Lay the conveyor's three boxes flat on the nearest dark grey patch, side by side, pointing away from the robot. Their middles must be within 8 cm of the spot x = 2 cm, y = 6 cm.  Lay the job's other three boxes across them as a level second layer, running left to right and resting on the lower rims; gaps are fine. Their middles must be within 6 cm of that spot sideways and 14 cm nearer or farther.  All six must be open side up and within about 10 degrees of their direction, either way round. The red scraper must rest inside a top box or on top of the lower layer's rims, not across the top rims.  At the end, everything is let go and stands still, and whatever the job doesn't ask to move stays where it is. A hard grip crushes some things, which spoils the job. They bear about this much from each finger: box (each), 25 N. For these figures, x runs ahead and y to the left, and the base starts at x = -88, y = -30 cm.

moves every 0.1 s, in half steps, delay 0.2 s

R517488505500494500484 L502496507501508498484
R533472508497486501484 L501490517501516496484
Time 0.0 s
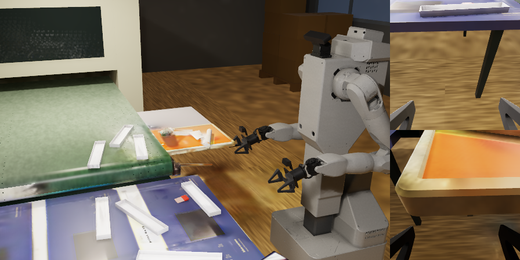C520 R553730799411536472470498595089e708718842 L590727681410535474472499596089e741718733 E500533

R548458513497478501491 L503486522502520494491
R550452522499476502500 L503484522500522494500
R536440518502470501500 L503484522500524494500
R525432512503466499500 L506484521500524494500
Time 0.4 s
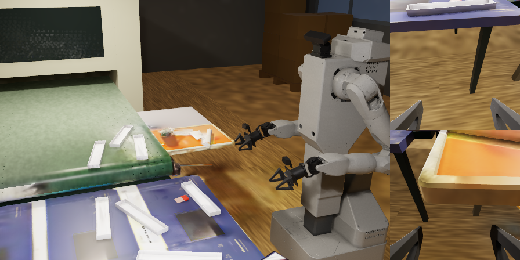C520 R561724801415536461458500591071e710714851 L590726685409538486484499599072e743718727 E500533

R507424511503466499500 L506484521500522494500
R498418506503464499500 L505486523501522492500
R487422500505464497500 L504484522500524494500
R473422500507464498500 L504482522500524494500
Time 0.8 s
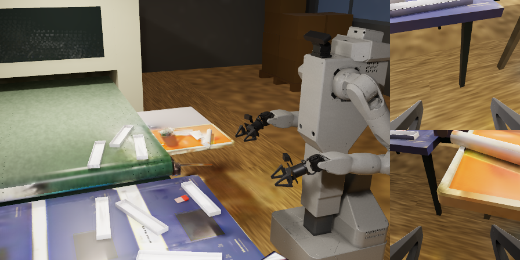C520 R564712803428539442438501578071e704711868 L592724690410543501500499600072e746716716 E500533

R458430495508468496500 L504482520498522493500
R446436491510470495500 L502480521497522495500
R434446490512474495500e344476575 L499480523497524495500
R430452488512476495500e343464572 L501480523498524493500
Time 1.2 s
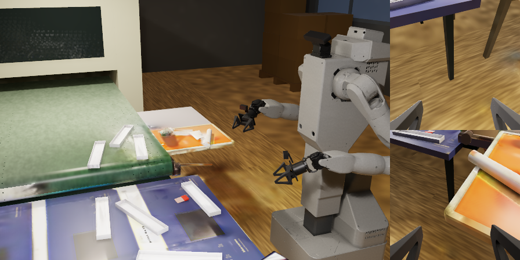C520 R558699803444545430422501562071e684709883 L594722694414548514516499599072e747714705 E500533

R425460485514478494500e341454565 L502480521497524495500
R419462483515478492500e335446557 L501478523497524495500e491482424
R411460484516480495500e334438548 L503482524497524495500e487480420
R409460484516482495500e338428541 L503480524495524494500
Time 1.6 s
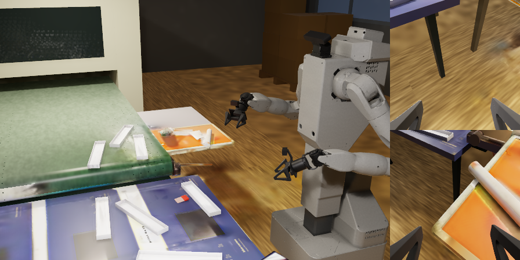C520 R547695800456552427415501552071e659704893 L595720698419552527531499595072e745712693 E500533

R407464483517482493500e340418535 L503480524495524494500
R400464483519482493500e338410528 L502478528497524495500
R394460485521482494500e334398521 L503478524495524494500
R388458483523480493500e330388513 L503478524495524494500e471472426
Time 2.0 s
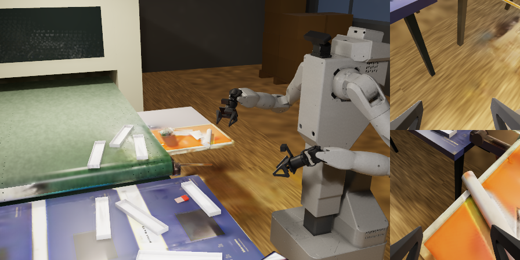C520 R537692797465559428410500544071e638695898 L596717703427557539546499589072e743708679 E500533

R379454485526480491500e321378502 L502476526495524494500
R368452486531478489500e312368491 L503476524493524496500
R357446486537474489500e302356477 L503474524493524496500
R372448493535478490500e326366481 L502482515497514497500
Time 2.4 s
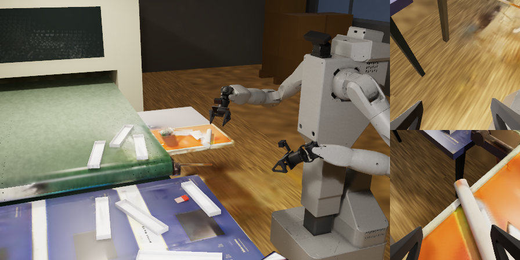C520 R528690793472565429407500537071e624688899 L597714708437561548560499580072e738703668 E500533

R359442495539476489500e314354466 L502482515497514497500
R372444501537480491500e337362472 L500488513498510499500e483476461
R359436502545476491500e322348454 L504484520497514497500e473468447
R372440508540480492500e343358461 L499484508496510499500
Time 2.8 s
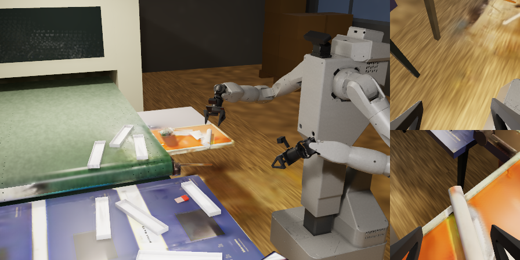C520 R522689790478570432405501531071e612681897 L598712713444564553568498573072e733700660 E500533

R358434505547476490500e328344441 L500478513496514499500
R371436510545480491500e347356447 L500486513498510499500
R358428512553476492500e332340428 L504482520497514497500e469472459
R370430513549480492500e351350434 L500484513496510499500e474472462
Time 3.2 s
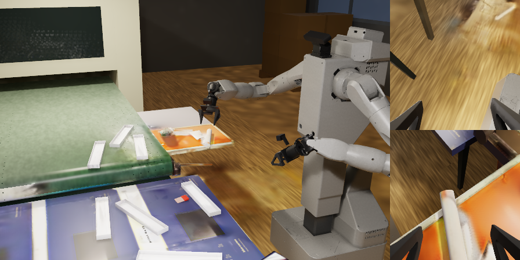C520 R515688788484575436403501525071e602675894 L599710715449566556573499568072e729695652 E500533

R357422514557474491500e337334413 L501476515494516498500
R370424513552478494500e355348421 L498482508496510501500
R384426516548482494500e372360428 L498488506
R376420513556476495500e363346408 L500482513496508499500e474476471
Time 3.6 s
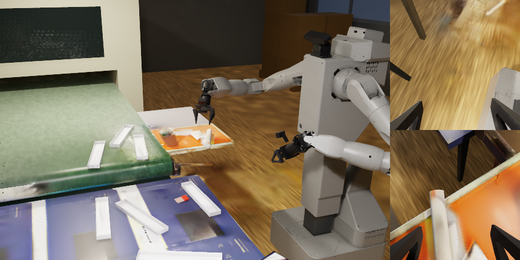C520 R509687788489581443402501520071e593668890 L600707718456568559579498561072e724691646 E500533

R367414510565472493500e355330387 L507476525495518496500e453466456
R381416513558476495500e371342398 L503474518494514498500
R372410512568472497500e366328380 L494468511493514502500
R386412514561476499500e383336393 L497482510496510501500
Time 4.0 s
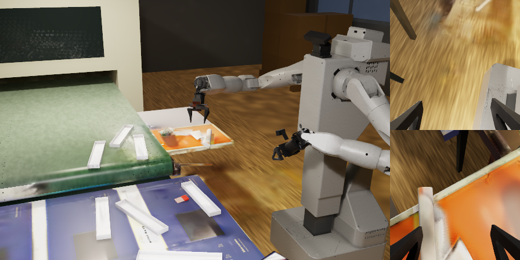C520 R502686787494587451401501514071e585661885 L601704721462570560583499555072e719688642 E500533

R380408514568472498500e383328379 L504482520497514497500e462476473
R395412515559476500500e399338395 L496482507496506501500e472474474
R405414516554480501500e413348405 L497486503496506501500
R404414518556480501500e417348398 L498486508496508501500
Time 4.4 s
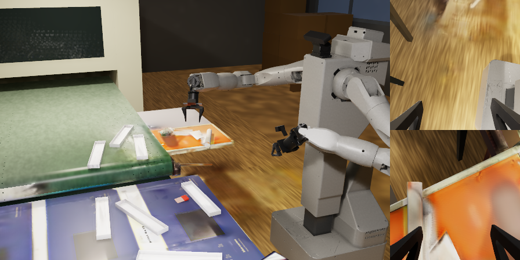C520 R495684787499593463400501507071e577652878 L602703725467572561587498549072e714685638 E500533

R405416516556478503500e423352394 L501488515496512499500
R408418513553480504500e431358394 L503488518496512499500e466482483
R419422510549482505500e441370402 L495486509496508501500e470478482
R431434507542484505500e452388413 L495494503
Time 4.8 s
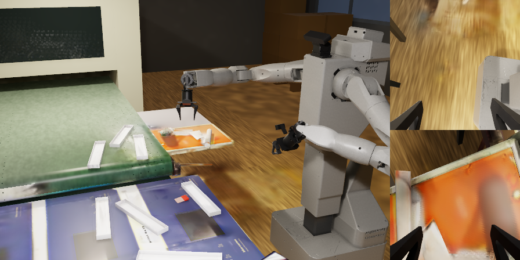C520 R488681787502597478400502500071e569641870 L603702727472574562590498543072e710682635 E500533

R442446505534486505500e464406428 L496502501
R454458500523490505500e474428443 L499508504
R468472494515492505500e484452459 L503512505e497486491
R483482488508494502500 L499512502500502500500e495482488
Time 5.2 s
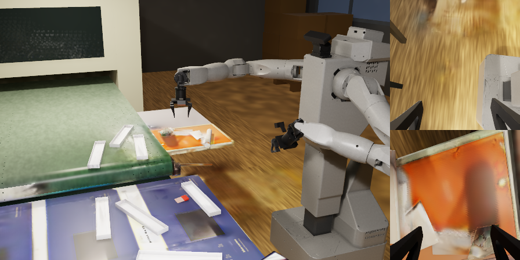C520 R479677790501600497400501493071e564630860 L603701727473574561591499542072e707679634 E500533

R494496487 L503508499
R498504493 L493496496
R501502496 L496496499
R504498495 L496496499
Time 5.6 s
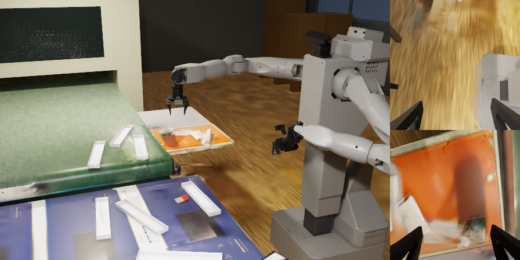C520 R476675788500600500400500491071e562626856 L604704728474574562591498541072e707678633 E500533

R504496495 L497498501
R502496494 L496496501
R501496496 L496498499
R501498496 L498498499
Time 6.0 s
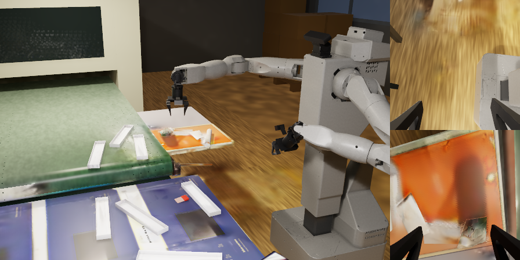C520 R476676789500600500400500491072e562626856 L604704728474574562591498541072e707678633 E500533

hold
hold
hold
hold
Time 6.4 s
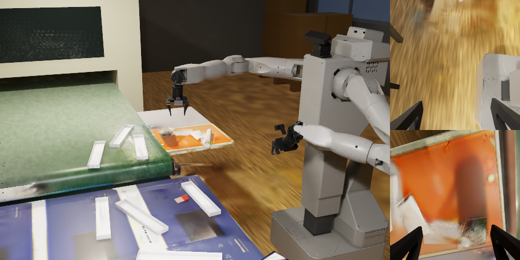C520 R476676788500600500400500490072e562626855 L603704728474574562591498541072e706678632 E500533

hold
B505501500
B509502500
B514504500
B518505500
B519505500
B519505500
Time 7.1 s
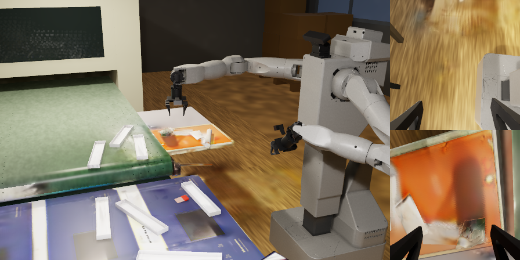C520 R474676787500600500400500490072e560626854 L601704727474574562591498541072e704678631 E500533

B519505500
B519505500
B519505500
B519506500
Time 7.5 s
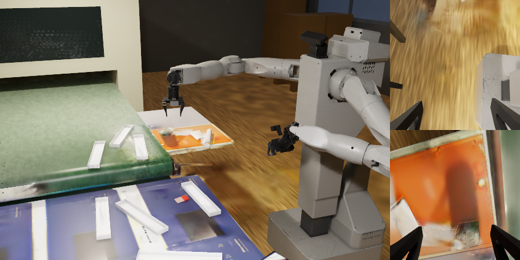C520 R470676784500600500400500490072e555626852 L597704724474574562591498541072e700678629 E500533

B519506500
B519506500
B520505500
B520505500
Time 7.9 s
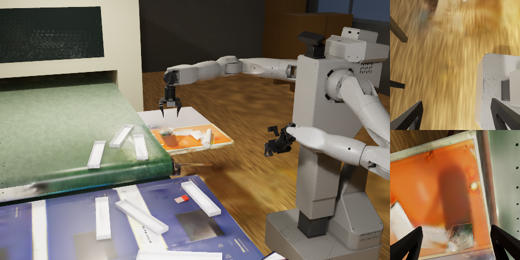C520 R466676782500600500400500490072e551626849 L593704722474574562591498541072e696678626 E500533

B520505500
B519505500
B519505500
B519506500
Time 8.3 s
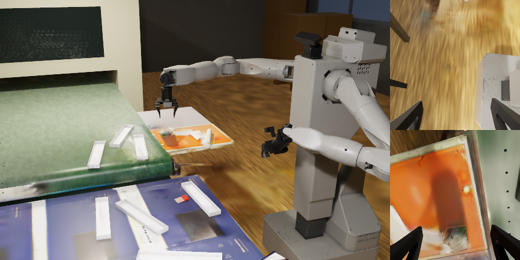C520 R461676779500600500400500490072e547626846 L588704719474574562591498541072e691678624 E500533

B519506500
B519506500
B519505500
B519505500
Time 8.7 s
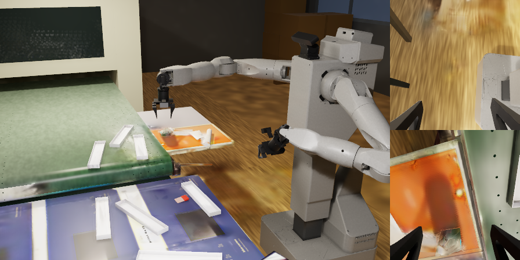C520 R457676776500600500400500490072e543626844 L584704716474574562591498541072e687678621 E500533

B519505500
B520505500
B520505500
B520506500
